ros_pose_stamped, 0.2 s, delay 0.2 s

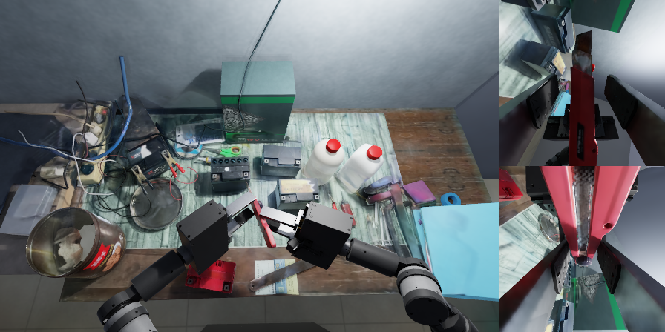R 529 30 213, 38 92 -9, 34 -4 94, 31. L 556 70 204, 64 -73 -25, 33 -3 94, 53. Camera 403 74 773, 41 -1 -91, -1 -100 1
right_pose: {position: {x: 0.5293, y: 0.0298, z: 0.2129}, orientation: {x: 0.264, y: 0.691, z: 0.673, w: 0.021}}
right_gripper: {position: 0.0311}
left_pose: {position: {x: 0.5564, y: 0.0701, z: 0.2041}, orientation: {x: 0.704, y: 0.358, z: 0.149, w: 0.595}}
left_gripper: {position: 0.0528}

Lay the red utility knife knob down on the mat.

right_pose: {position: {x: 0.5294, y: 0.0300, z: 0.2149}, orientation: {x: 0.260, y: 0.692, z: 0.673, w: 0.025}}
right_gripper: {position: 0.0000}
left_pose: {position: {x: 0.5619, y: 0.0631, z: 0.2020}, orientation: {x: 0.703, y: 0.359, z: 0.149, w: 0.595}}
left_gripper: {position: 0.0104}
